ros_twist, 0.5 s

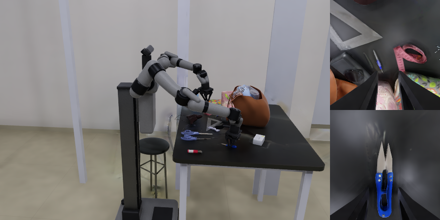R 555 -226 12, -11 6 -99, 48 88 0, 37. L 429 234 139, 14 10 -99, -57 82 0, 26. Base. Camera 301 -1802 796, -8 94 -34, 100 9 0

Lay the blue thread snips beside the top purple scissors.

right_twist: {linear: {x: 0.000, y: -0.003, z: 0.000}, angular: {x: 0.00, y: 0.00, z: 0.00}}
right_gripper: {position: 0.000}
left_twist: {linear: {x: 0.000, y: 0.000, z: 0.000}, angular: {x: 0.00, y: 0.00, z: 0.00}}
left_gripper: {position: 0.026}
cmd_vel: {linear: {x: 0.000, y: 0.000}, angular: {z: 0.000}}
